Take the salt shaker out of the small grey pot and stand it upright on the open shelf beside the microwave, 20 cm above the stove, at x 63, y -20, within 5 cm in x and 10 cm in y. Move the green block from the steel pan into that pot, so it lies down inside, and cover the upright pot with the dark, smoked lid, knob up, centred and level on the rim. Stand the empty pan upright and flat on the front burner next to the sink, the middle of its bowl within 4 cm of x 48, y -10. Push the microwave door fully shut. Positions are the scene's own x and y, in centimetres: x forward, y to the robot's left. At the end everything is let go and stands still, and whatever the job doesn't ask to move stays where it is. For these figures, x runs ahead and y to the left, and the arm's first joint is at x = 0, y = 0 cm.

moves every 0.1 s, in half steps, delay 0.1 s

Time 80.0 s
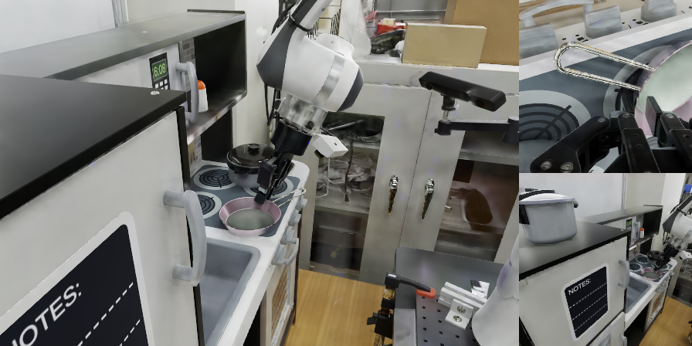C527 R501613433460589480462464415019e582472387

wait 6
R504484502
R508468502
R516442504501500498505
R526420507501500498505
R546398500502502496539
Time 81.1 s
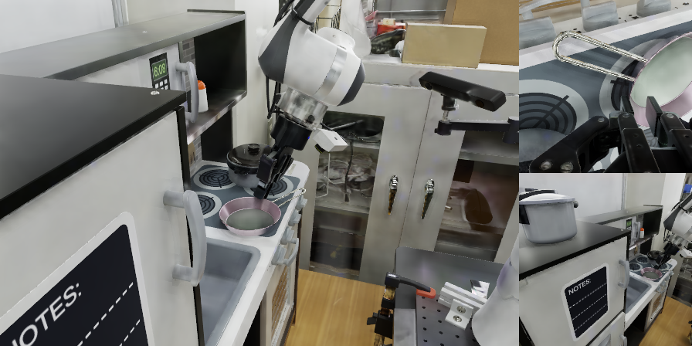C527 R501607434459589479464463414024e586470383

R567384491502504496535
R573396483502504496540
R574410477501506494540
R563438477501506494536
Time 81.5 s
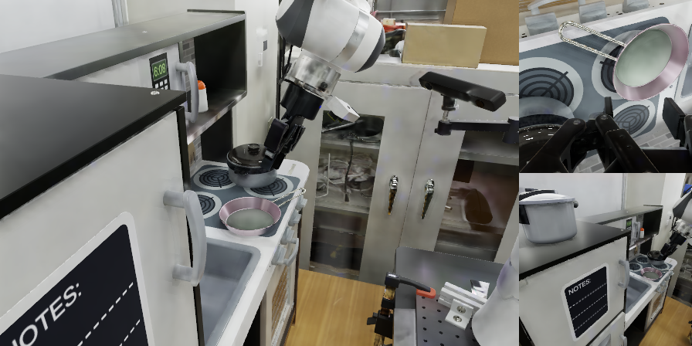C527 R508591434458588479465463414064e594466372

R551460482501506494523
R535484487501504494510
R524498493499504493500
R517506498499504493500
